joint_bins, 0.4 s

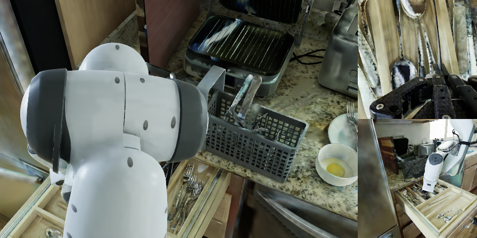R joints 1 33 25 -127 -83 144 -62, 501 202 -82, 37 -27 -89, -39 -91 12, 4. Camera -69 -119 871, 65 18 -74, 26 -97 0

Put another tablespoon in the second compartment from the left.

129 127 126 128 129 130 126 52
